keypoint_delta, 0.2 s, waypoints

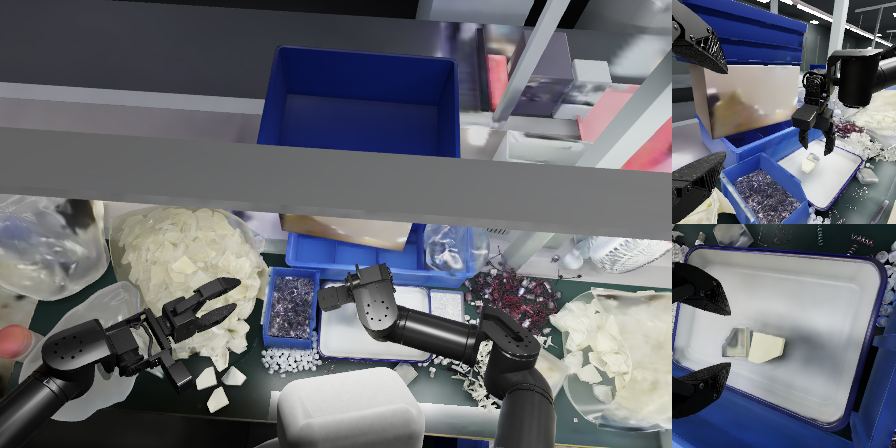R 138 1213 349, 20 98 4, -20 0 98, 60. L -189 985 317, 78 32 53, -23 94 -23, 92. Camera 1265, 1 90 44, 100 -1 0

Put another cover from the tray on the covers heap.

R499510504501500496499500504 L500500500500500500500500500
